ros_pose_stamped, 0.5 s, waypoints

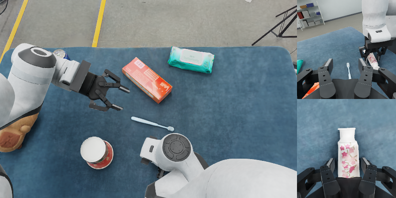R 308 -70 17, 0 2 -100, 95 -32 0, 54. L 486 83 214, -25 -89 -38, -93 33 -16, 52. Camera 216 -6 859, 39 0 -92, 2 -100 1
right_pose: {position: {x: 0.3076, y: -0.0705, z: 0.0170}, orientation: {x: -0.812, y: -0.584, z: -0.005, w: 0.007}}
right_gripper: {position: 0.0539}
left_pose: {position: {x: 0.4857, y: 0.0826, z: 0.2142}, orientation: {x: 0.441, y: -0.702, z: 0.374, w: 0.416}}
left_gripper: {position: 0.0521}

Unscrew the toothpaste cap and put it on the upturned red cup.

right_pose: {position: {x: 0.3095, y: -0.0720, z: 0.0154}, orientation: {x: -0.811, y: -0.585, z: -0.005, w: 0.006}}
right_gripper: {position: 0.0538}
left_pose: {position: {x: 0.4858, y: 0.0829, z: 0.2144}, orientation: {x: 0.441, y: -0.702, z: 0.374, w: 0.415}}
left_gripper: {position: 0.0525}
